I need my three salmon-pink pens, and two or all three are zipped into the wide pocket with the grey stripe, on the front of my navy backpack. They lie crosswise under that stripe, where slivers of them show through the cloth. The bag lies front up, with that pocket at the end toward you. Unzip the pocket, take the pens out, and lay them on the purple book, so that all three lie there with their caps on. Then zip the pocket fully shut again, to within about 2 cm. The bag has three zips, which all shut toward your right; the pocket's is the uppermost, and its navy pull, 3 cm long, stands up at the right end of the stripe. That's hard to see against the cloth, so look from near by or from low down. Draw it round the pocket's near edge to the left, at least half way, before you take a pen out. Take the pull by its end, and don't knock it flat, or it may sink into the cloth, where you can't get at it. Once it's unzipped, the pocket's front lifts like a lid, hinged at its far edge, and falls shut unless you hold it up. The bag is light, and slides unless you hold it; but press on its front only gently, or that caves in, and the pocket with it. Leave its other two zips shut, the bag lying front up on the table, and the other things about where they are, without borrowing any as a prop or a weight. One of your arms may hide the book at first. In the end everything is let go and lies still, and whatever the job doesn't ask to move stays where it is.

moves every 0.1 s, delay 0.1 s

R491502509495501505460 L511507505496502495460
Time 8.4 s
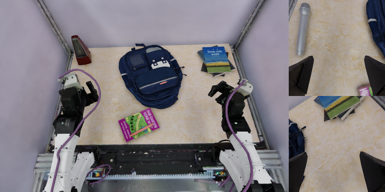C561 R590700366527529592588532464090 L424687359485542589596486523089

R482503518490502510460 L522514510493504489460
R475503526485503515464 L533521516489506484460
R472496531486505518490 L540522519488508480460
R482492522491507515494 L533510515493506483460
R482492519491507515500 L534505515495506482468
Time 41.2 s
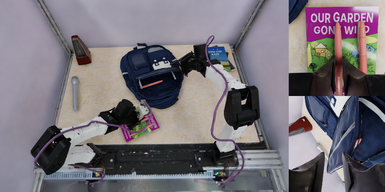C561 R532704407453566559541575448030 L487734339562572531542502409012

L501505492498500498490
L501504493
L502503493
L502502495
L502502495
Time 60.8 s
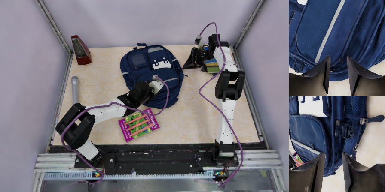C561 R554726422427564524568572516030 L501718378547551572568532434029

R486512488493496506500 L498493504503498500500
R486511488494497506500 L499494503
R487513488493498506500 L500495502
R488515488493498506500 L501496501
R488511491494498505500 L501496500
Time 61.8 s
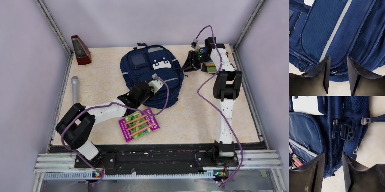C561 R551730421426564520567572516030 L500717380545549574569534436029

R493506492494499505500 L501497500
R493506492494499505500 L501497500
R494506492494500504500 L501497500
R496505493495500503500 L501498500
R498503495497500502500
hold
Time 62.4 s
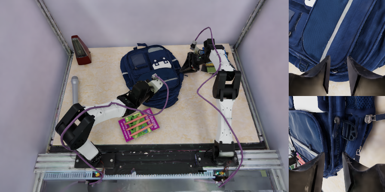C561 R549731419423562516564576512030 L500716380545549575569534436029

hold
hold
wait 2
R502499501
R502499501
R501499501
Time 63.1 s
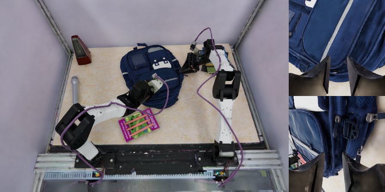C561 R549731418423561516563577512030 L500716380545548575569534436029

R501499501
R501499501500500499470 L500504499499500501511
R501499501500500499470 L500507499498500502511
R501499501501500499481 L500508499498500502508
R501502502500500499500 L500511499498500502500
R501504501 L500515499497500503500
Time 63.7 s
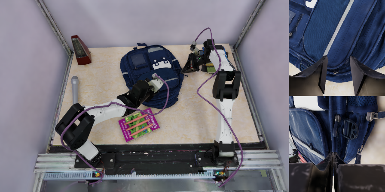C561 R549731418423561516563577512000 L501716380545548575569534436039

R501505501 L500516499497500503500
R501507501499501499500 L500519498496500504500
R501509501 L500522498496500504500
R501510500 L500521498496500504500
R501513500498500499500 L500522498496500504500
R501514499 L500522498496500504500
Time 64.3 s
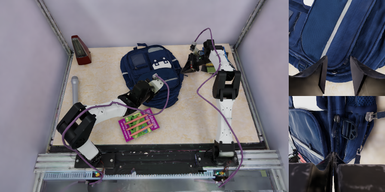C561 R549733418423561515563577511000 L501718380545550574568534436039

R501512500 L500521498496500504500
R501510500498500499500 L500521498496500504500
R501509500 L500521498496500504500
R501509500 L500519498496500504500
R501510500499501499500 L500518498496500503500
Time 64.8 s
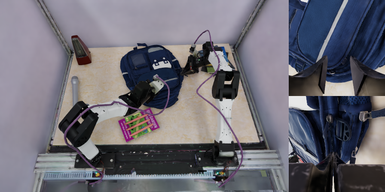C561 R549736417423562513563577509000 L501721380544553573568534435039

R501510500498501499500 L500515497497500503500
R501510500 L500514497497500503500
R501509501 L500514497497500503500
R501507501 L500514497497500503500
R501505501 L500513497497500502500
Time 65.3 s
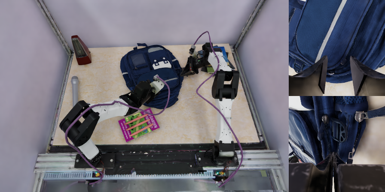C561 R549738417423562513563577507000 L501723380543554572567534434039

R501504501 L500509497
R501504501 L500504498
R501504501 L500501498
R501504501
R501504501
R501504501
R501504501
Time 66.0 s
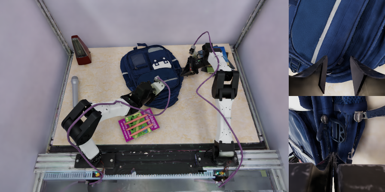C561 R549738417423562513563577507000 L501725379543556571567534434039

R501504501
R500500500 L500500500
hold
hold
hold
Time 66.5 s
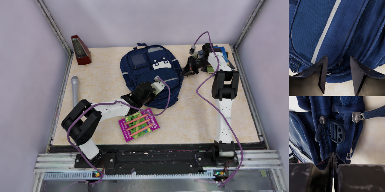C561 R549738417423563513564577507000 L501725379543556571567534434039

R499499499
R499498499
R499498499 L500500500500500500460
R499498499 L500500500500500500460
R499498499 L500500500500500500473
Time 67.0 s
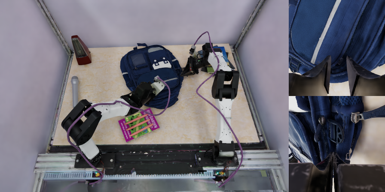C561 R549738417423563513564577507000 L501725379543556571567533433006

R499498499 L499499501501500501495
R499498499 L499500501501500501495
R499498499 L499500501501500501495
R499498499
R499498499
R499498500
R499498500
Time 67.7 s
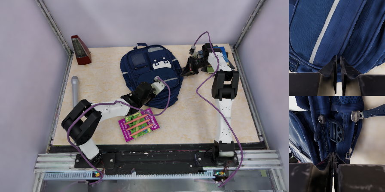C561 R549739417423563513564577506000 L501725379543556571567534433006

R499498500
hold
R499498500
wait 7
L506498502
L513496503
L524496506
L534494509
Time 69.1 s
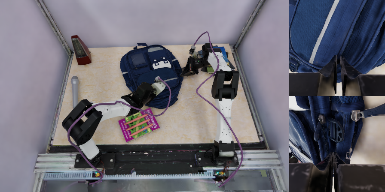C561 R549739417423563513564577506000 L503725379541556572566536434006

L539494511
L540494512498500497495
L539495512498500497495
L540495512498500497495
L540495512498500497495
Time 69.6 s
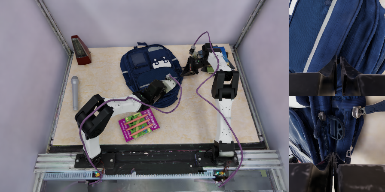C561 R549739417423563513564577507000 L516725384541556572565537434006

L541495511498500496495
L542495511498500496495
L543495510498501495495
L544495510498501495495
L544495509498501494495
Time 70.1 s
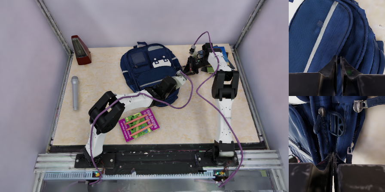C561 R549738418423563514564576507000 L528725390538556573565539435006

L539495508498501494495
L533495507497501494495
L528495506497501494495
L526496506497501494495
L525496507497501495495
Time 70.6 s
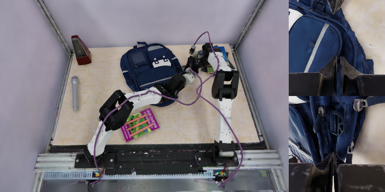C561 R549738418423563514564577507000 L538725393540556573565539435006

L524496509497501495495
L522496511497500495495
L519496512497500495495
L517496514497500495495
L515496515497500495495
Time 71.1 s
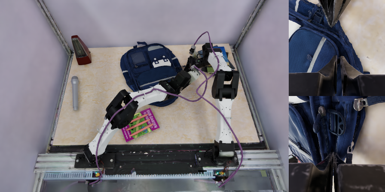C561 R549738417423563513564577507000 L544725397539556573565539435006

L514496516497501495495
L513496517497501495495
L510496518497502495495
L509496519497502495495
L507497514498502495495
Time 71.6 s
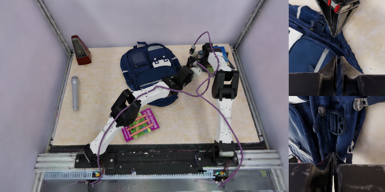C561 R549738417423563513564577507000 L547725403539556573566538435006

L506497514498502495495
L505497513498502495495
L504497515498502495495
L504497512498502496495
L503497511498502496495
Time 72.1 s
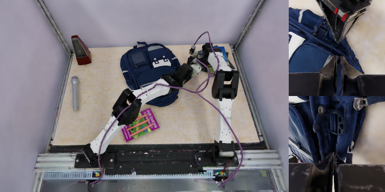C561 R549738417423563513564577507000 L547725407540556572566538435006

L503497511498501496495
L502497513498501496495
L502497514498501496495
L502497511498501496495
L502497508498501496495
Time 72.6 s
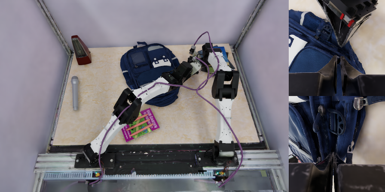C561 R549738417423563513564577506000 L547725410540556572566537435006

L502497505498502496495
L502497505498502496495
L502497505498501497495
L502497504499501497495
L502497503
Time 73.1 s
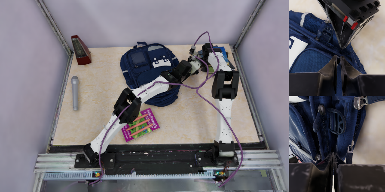C561 R549738417423563513564577506000 L547725411541556571566536434006

L502498500
L502498499
L502498499
L502498499
L502498499
L502498499
L502498499
L502498499
L501498499
L501498499
L501498499
L501498498
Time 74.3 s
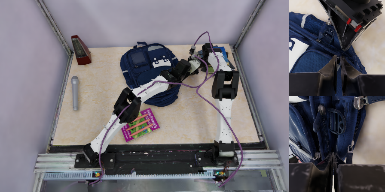C561 R549738417423563513564577506000 L547725412542555572566535434006

L500499498
L500498498
L500499498
L499499499
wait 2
R508491499500500501530 L499499498499500500525
R517482498500500501530 L499499499499500500525
R523471492501500501525 L499499499500500501522
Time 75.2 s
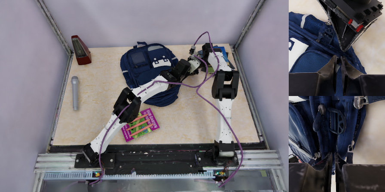C561 R549738416423563511563577505028 L548726411543556570567533433028

R529462491 L498496501
R529453479504501499500 L498484497
R530447469503502499500 L500473493
R526455466 L493463486
R521463472 L487452481
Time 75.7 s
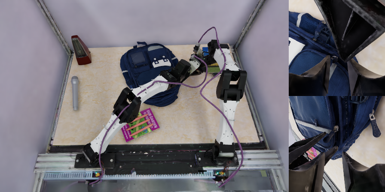C561 R553720407422562512563577507030 L548725409543558569565532431030

R517484483 L473452479503498500500
R515500492 L463460480503498500500
R515509499 L460473480502498501500
R515511502 L473486491503498500500
R515511503 L476490493503498500500
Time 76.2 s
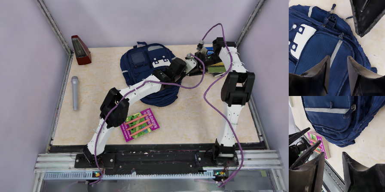C561 R554713402422562511563577508030 L537709399544557569565533431030

R515510503 L477491495503498500500
R514510503 L472493493
R510510502 L474486495503498500500
R504509501 L481483499504499499500
R499509500 L485487500503499499500
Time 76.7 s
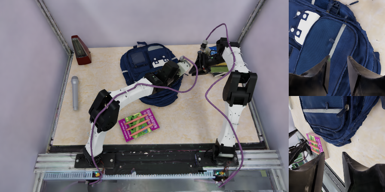C561 R558713402423562514563577508030 L528706394543557570566533432030

R498508499 L488493501
R498506500 L489499500
R499503500 L489499500
R499501500 L490498501
L490496501
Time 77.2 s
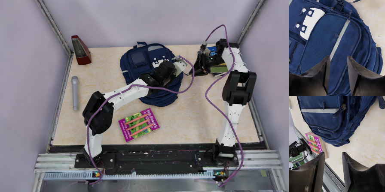C561 R558716402423562513563577506030 L524705392543557570567532433030

L490495501
L492497502
L495498503
L497500505
L497502505
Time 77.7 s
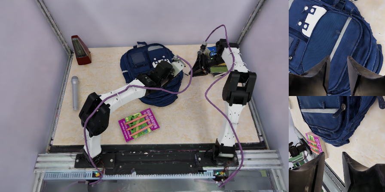C561 R558716402423562513563577506030 L522703391543556571567532433030

L497502505
L497502505
L498502505
L499502503
L500502502
L500503500
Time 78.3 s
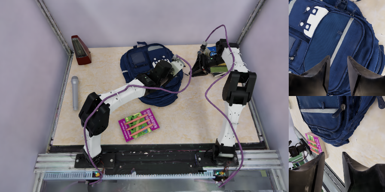C561 R558716402423562513563577506030 L522703392543555571567533434030

L501503500
L500503500
L500503500
L501503500
L500503500
L500503500
L500503500
L500503500
L500503500
L500503500
L500503500
L500503500
L500503500
L500503500
L501503500
L500502500
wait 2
